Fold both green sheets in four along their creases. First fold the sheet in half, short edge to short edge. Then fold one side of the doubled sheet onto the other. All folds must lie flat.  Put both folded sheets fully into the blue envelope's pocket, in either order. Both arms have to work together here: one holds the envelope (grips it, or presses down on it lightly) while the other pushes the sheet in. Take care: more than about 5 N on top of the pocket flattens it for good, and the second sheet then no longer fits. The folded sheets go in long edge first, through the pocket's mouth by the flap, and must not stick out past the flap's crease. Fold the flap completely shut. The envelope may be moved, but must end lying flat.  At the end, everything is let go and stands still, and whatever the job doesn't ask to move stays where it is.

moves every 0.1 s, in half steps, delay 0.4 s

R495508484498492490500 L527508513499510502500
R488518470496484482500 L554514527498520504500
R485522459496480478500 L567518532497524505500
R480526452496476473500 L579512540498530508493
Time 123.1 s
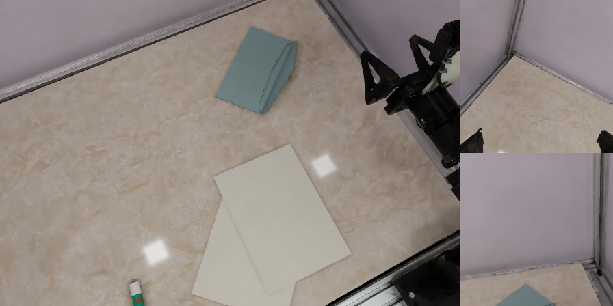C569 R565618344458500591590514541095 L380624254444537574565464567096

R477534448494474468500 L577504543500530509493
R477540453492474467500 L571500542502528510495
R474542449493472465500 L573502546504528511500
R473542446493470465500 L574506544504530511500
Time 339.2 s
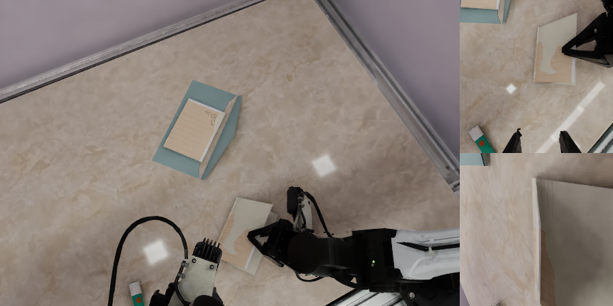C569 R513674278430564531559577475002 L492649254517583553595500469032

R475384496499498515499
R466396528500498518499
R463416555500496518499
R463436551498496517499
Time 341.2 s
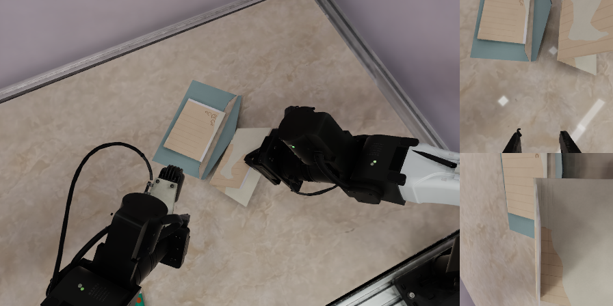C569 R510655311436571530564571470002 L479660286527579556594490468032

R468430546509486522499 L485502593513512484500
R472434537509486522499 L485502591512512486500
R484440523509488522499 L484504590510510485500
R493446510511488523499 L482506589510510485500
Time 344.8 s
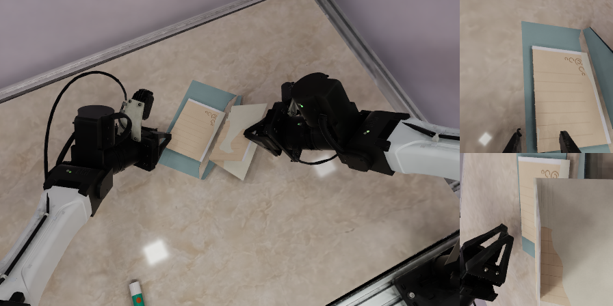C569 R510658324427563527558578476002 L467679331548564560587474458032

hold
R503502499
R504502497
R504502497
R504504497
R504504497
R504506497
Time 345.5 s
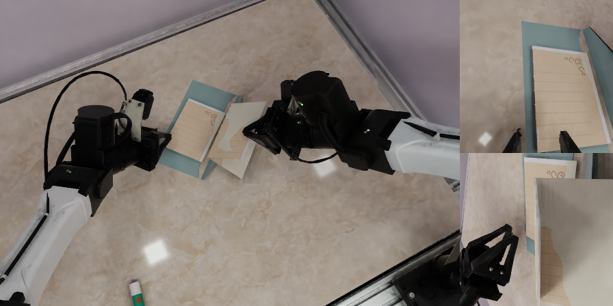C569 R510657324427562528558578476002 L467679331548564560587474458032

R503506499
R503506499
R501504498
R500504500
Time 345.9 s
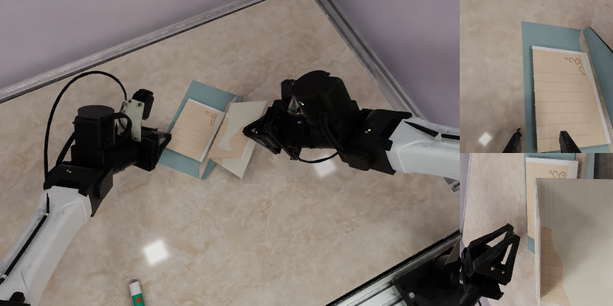C569 R510656324427562528558578477002 L467679331548564560587474458032

hold
L499502502
L497508501500502500500
L497510501
L497512501
L499516502
L499518502
L499522502
L498520504
L498518504
L498518504
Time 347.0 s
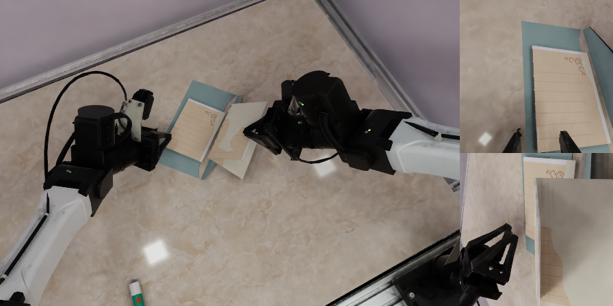C569 R510657324427563528558578476002 L467679331548564560587474458032

L498516504
L497518505
L498520504
L499524502
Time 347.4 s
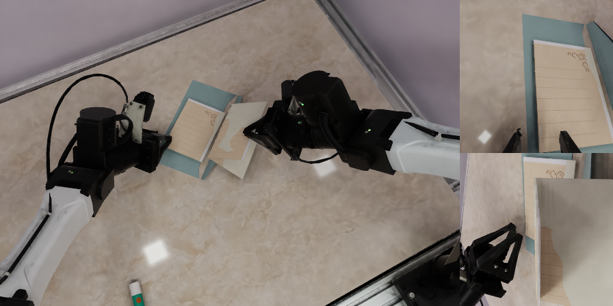C569 R510657324427563528558578476002 L467682331548565559587474458032

L497524501
L497524501
L497524501
L497526501
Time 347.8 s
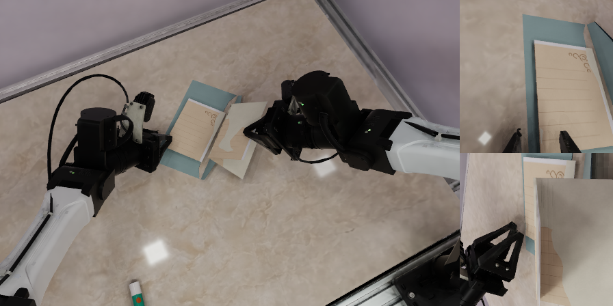C569 R510657324427563528558578476002 L467682331548564560587474458032

L498528499
L496526498
L496522498
L497522496
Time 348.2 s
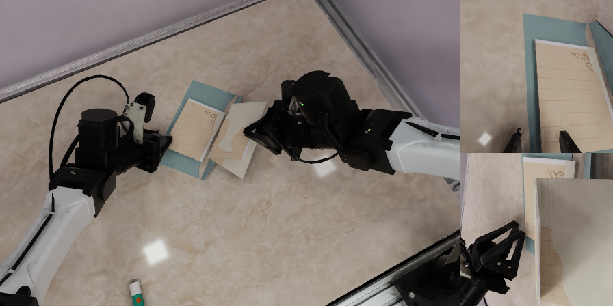C569 R510657324427563528558578476002 L467683332548564560587474458032

L497522496
L497522496
L497522496
L496522496
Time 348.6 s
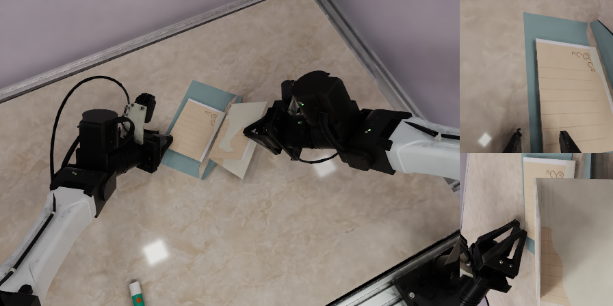C569 R510657324427563528558578476002 L467684332548563560587474458032

L496522494
L500500500500500500500
hold
hold
hold
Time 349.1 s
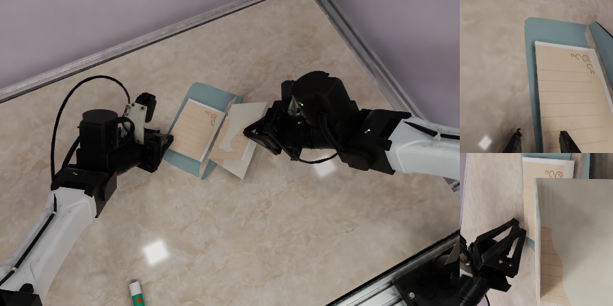C569 R510657324427563528558578476002 L467684333549562561586475456032

R488522501500502500499
R479538503500504500499
R478540504
R480536504
R484524501501502507499
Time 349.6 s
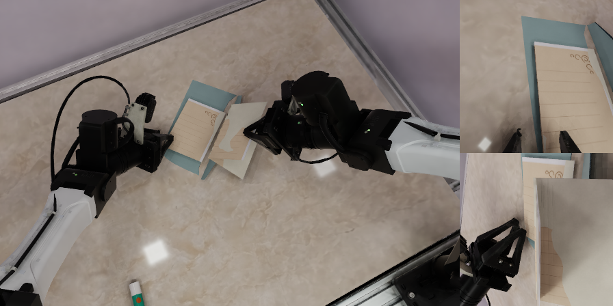C569 R510657324427563528558578476002 L467684333550562561586474456032

R486522502503502508499
R489528499502502505499
R493528496
R494524495
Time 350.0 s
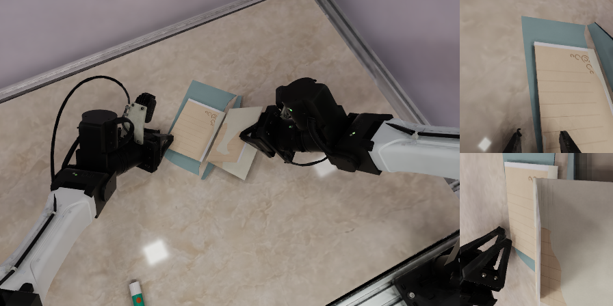C569 R508664325429565528560576475002 L467684333550562561586474456032

R495520493
R495516493
R497518492
R497520492
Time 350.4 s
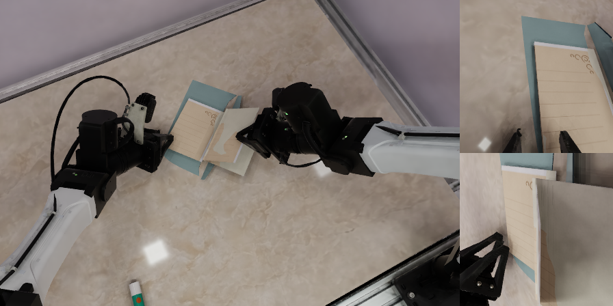C569 R507668326429564530559577476002 L467684333550562561586474456032

R498520490
R500516491
R500510491
R500506491
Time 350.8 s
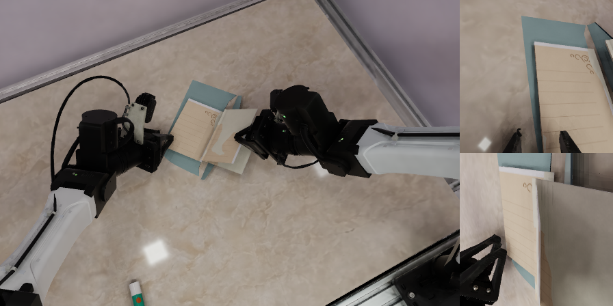C569 R506670327428563530558578476002 L467684333550562561586474456032

R500506491
R500506491
R500506491
R501504494
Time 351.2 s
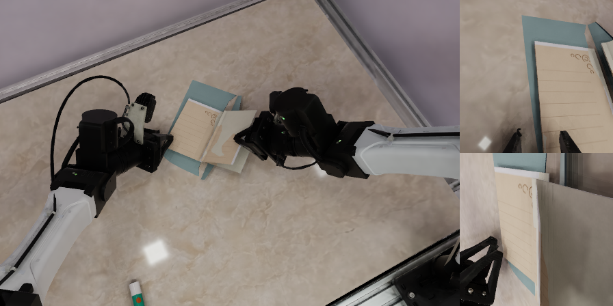C569 R506671327428563530558578476002 L467684333549562561586474456032

R502502496
hold
hold
hold
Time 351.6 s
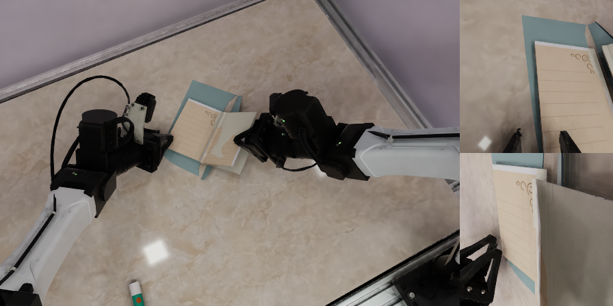C569 R506672326428563530558578476002 L467684333549562561586474456032

hold
R496502503
R494504504
R491506504
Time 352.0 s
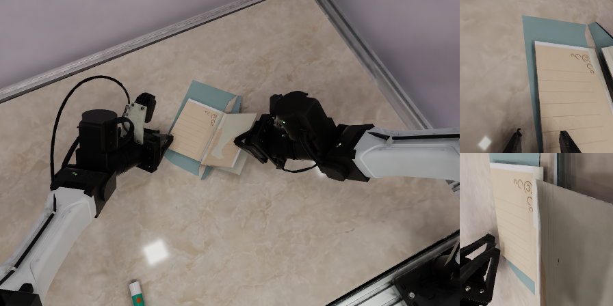C569 R506672325428563530557578475002 L467684333549562561586474456032

R488506505
R486504506501500503499
R482500509502500505499
R481496511504500511499
R482498509504500511499
R483498507505498512499
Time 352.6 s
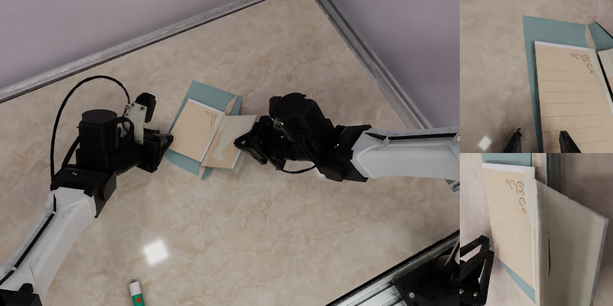C569 R506674325429564529558577474002 L467684333549562561586474456032

R487500504505498512499
R487500503504498511499
R485498504504498511499
R484498505504498511499
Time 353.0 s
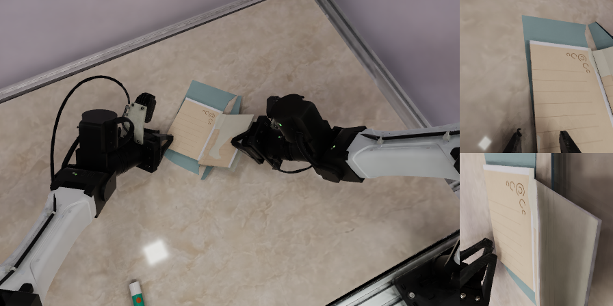C569 R504675326427561531556579475002 L467684333549562561586474456032

R484498505504498511499
R484498505504498511499 L504502497
R481498506504498511499 L504500497
R485498504502498510499 L505500498
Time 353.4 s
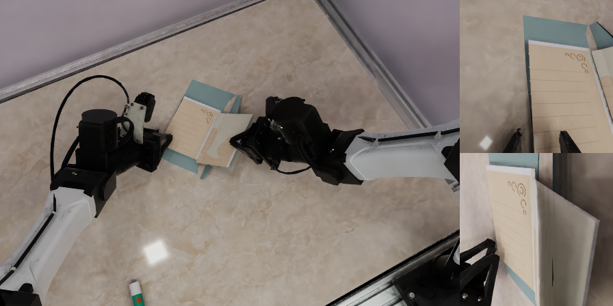C569 R503675327425558532553581477002 L467684333548562562587475457032

R487498503503498508499 L506500496
R490496502502498505499 L508502497
R492496503 L506502496
R493496501 L506502496
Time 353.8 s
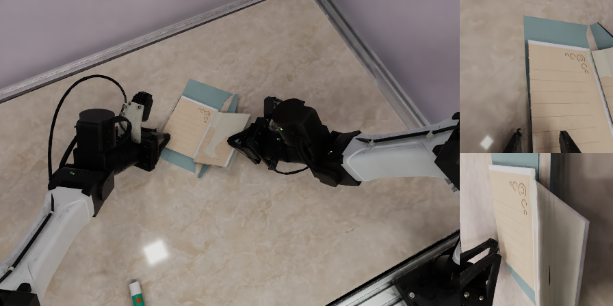C569 R502676327423555532551583478002 L465684333548562562587476458032

R493496501 L506500496
R493494501 L506502496
R495496502 L506502496
R495496502 L505502498
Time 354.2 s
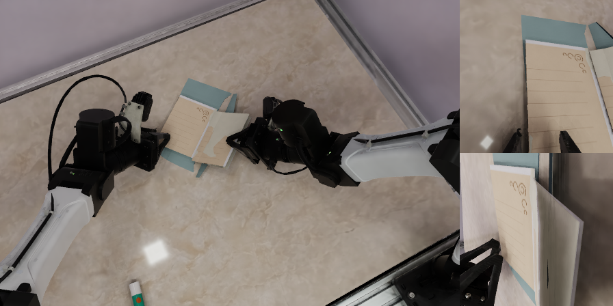C569 R502676328422554533550584478002 L465684333548562562587475458032

R496496500 L505502498
R496494500 L503500499
R496494500 L503500499
R496496500 L503502499
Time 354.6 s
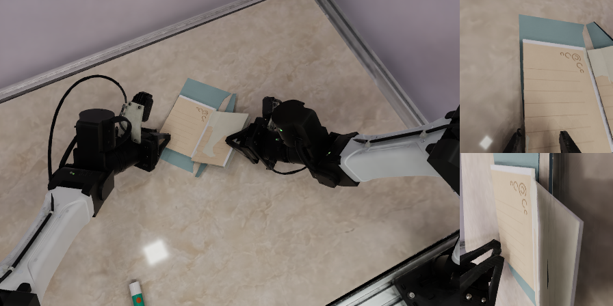C569 R501676328422553533549585479002 L466684333548562562587475457032

R496494500
R496496500
R497496501
R497496501
R496496500
R497496501
R497496501
R496496500
R497496501
R497496501
R497496501
R497496501
R500496500
R503496499
R506496496
R509496496
R509494496
R509492496
R509488496
R509486496
R508486497
R506486496
R505486498
R503486499
R501486498
R500486500
R497486501
R495486502
R496486503
R497486501
R497488501
R497486501
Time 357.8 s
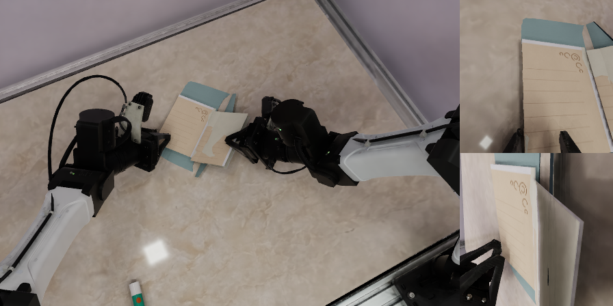C569 R501676328422554532549584478002 L466684333548562562587475457032

R497486501
R497488501
R497488501
R497488501
R501488498
R504488497
R508490497
R511492496
R514492494
R517494493
R517492493
R517490493
R517490493
R517490493
R517488493
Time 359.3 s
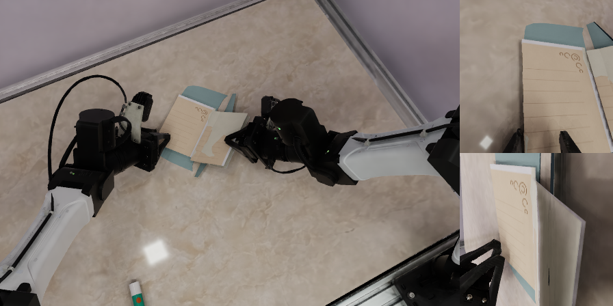C569 R501676328422554532549584478002 L466684333548562562587475457032

R519488494
R516490495
R516496499 L492500503
R513494500 L482502504501494503500
R515494501 L479500505501494503500
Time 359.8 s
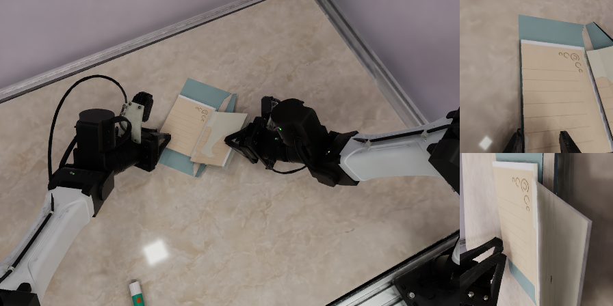C569 R501675327421553531549585479002 L467684333549562561586474456032

R512494499 L479500505501494503500
R508494502 L479500505500494504500
R504496502 L479500505500494504500
R503498504 L482500504500494504500
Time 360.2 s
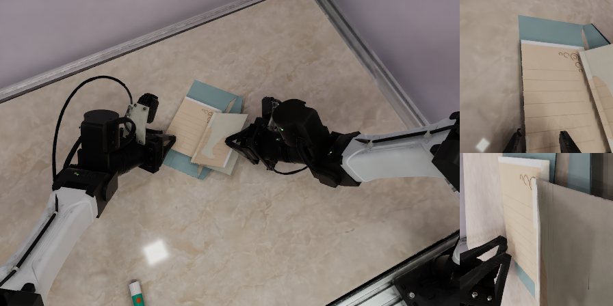C569 R501675327421553531549585479002 L469684332551561560585473454032

R503500504 L485500504500496504500
R503500504 L487500503
L487500503
L487500503
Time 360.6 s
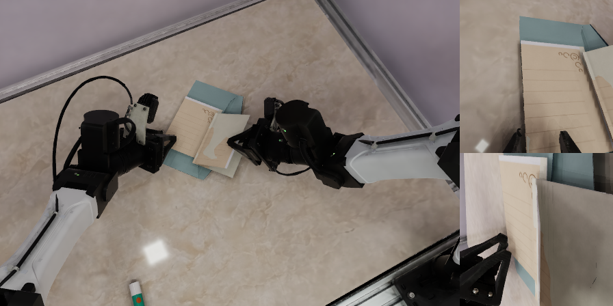C569 R502674326421553531549585479002 L469684332552561560585473454032

L490500502
L490500502
L490500502
L490500502
L490500502
R500504500501500503499 L490500502
R500506500 L490500502
R500508500 L490500502
R497506501502500505499 L491500500
R495508502502500505499 L491500500
R494508504501500507499 L493500501
R491508504501500507499 L493500501
R491514504501500507499 L493500501
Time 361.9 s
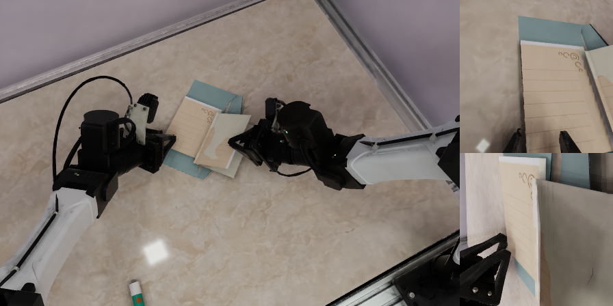C569 R503674326421552532548585479002 L469684332551561561585474454032

R496526500 L494500499
R497536496496500500499 L496500500
R500546496492500498499 L496500500
R503550495491500496499 L496500500
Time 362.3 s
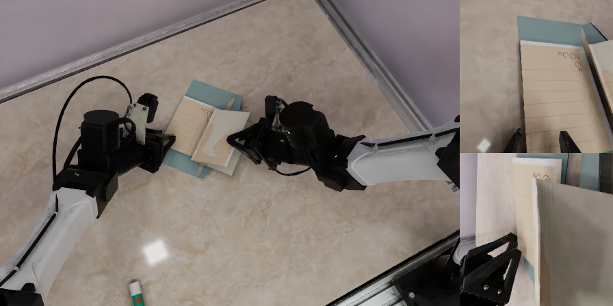C569 R502672327419548533544588482002 L468684333551561561585474455032

R504550493489500495499 L496500500
R506548492490500493499 L496498500
R506548492490500493499 L496500500
R507550490488500492499
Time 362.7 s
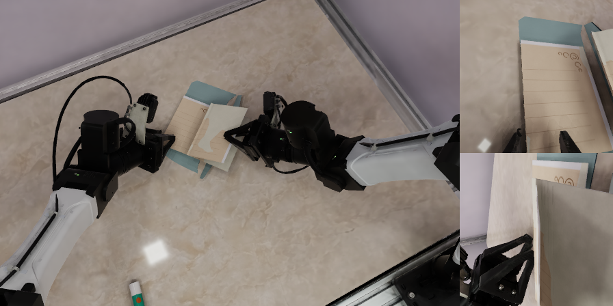C569 R500670328417543535540590485002 L468684333550561561586475455032

R506546492490500493499
R504530493491500496499
R502510496
R502508496
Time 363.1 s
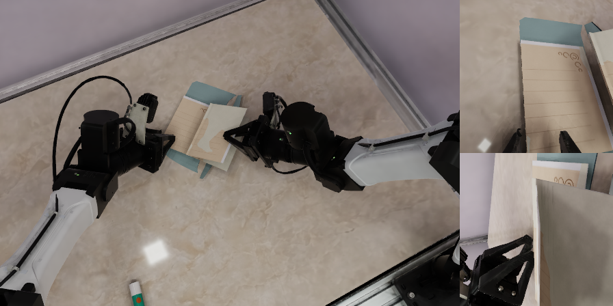C569 R500671328417543535540590485002 L468684333550561561586475455032

R502508496
R502508496
R502508496
R502508496
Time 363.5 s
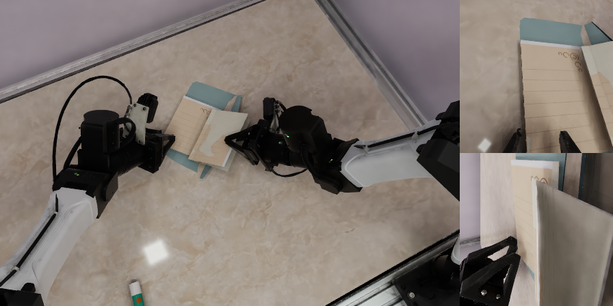C569 R501675327418545534541589482002 L468684333550561561586475455032

R502508496
R502508496
R502508496
R502508496
R502506496
R502506496
R502506496
R502506496
R502506496
R502506496
R502506496
R501506498
R503502499 L496498498
R503498499498500495499
R502494496 L498498499
R502492496498498495499 L496498498
R505490498 L496496498
R513490497 L496496498
R514492494 L498496499
R518494491 L496498498
R520496492
R524496492
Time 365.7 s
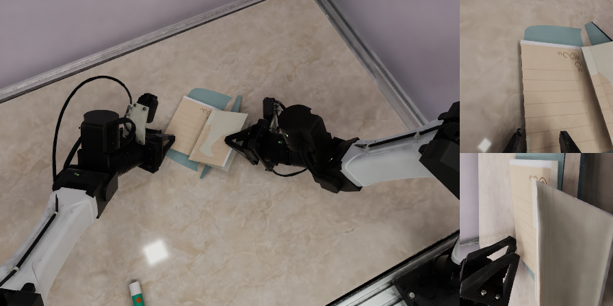C569 R501675327418546534542589481002 L468684333550561561586475455032

R521500495
R520502496
R516504499 L504498502
R515506501 L504498502
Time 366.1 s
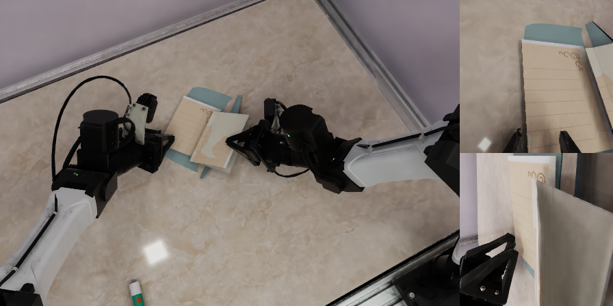C569 R502674326418547533543588481002 L468684332550562561586475455032

R515508501 L504498502
R507494508505504503499 L504498502
R506492510505504503499 L504498502
R506494510505504503499 L504498502
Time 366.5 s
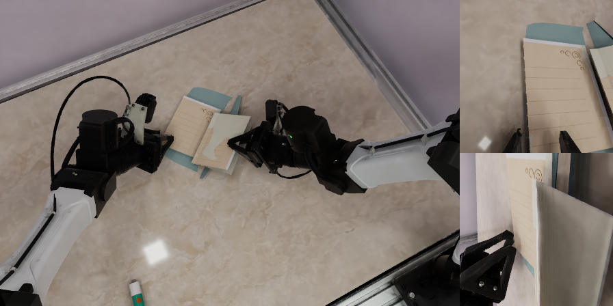C569 R503675325418548531544588480002 L467684332550562561586474456032

R505494512505502503499 L504498502
R505494512505504503499 L504498502
R505494512505504503499 L504498502
R504494509507504504499 L504498502
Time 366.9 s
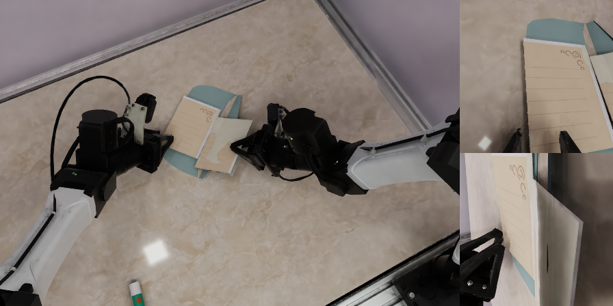C569 R504677324419550531545587479002 L467684332550562561586474456032

R504494509505504503499 L504498502
R504494511505504503499 L504498502
R504494511506502501499 L504498502
R502494510506502501499
R502492510 L504498502
R500492509 L502498501
R500494509
R501494507
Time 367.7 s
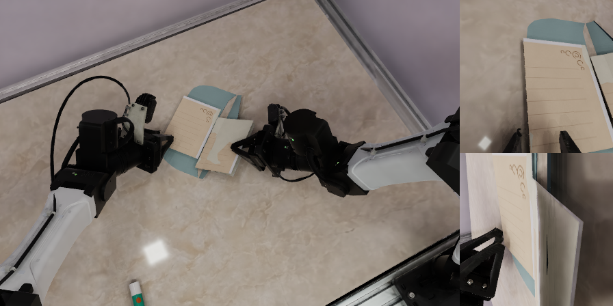C569 R504677324419549531545587479002 L467684332550562561586474456032

R499494506
R498494504 L502498501
R498492504
R496492503
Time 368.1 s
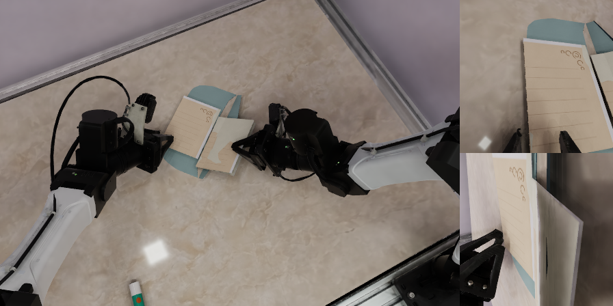C569 R505677325419549531545587480002 L467684332550562561586474456032

R497492501
R496492500
R496494500
R496494500
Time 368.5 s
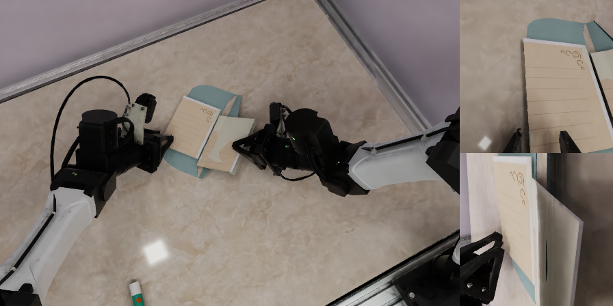C569 R505677325419549532545587480002 L467684332550562561586474456032

R496492500
R496494500
R496494500
R496494500
R496494500
R497492501 L502498501
R496492500
R496492500 L502496501
R496492500 L502496501
R496490500 L502496501
R497490501
R497490501
R497490501
R497490501
R497490501
R497490501
R497492501
R497492501
R497494501
R497496501
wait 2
